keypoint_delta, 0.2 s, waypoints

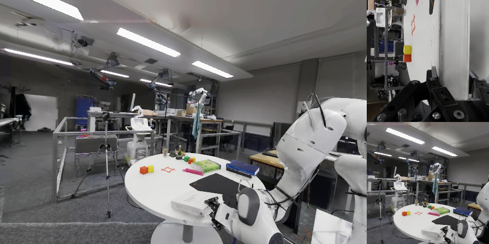R 158 463 653, -40 31 86, 24 94 -23, 39. Camera 548, 1 7 100, 100 -8 0

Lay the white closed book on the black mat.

R498500500509536491490463509
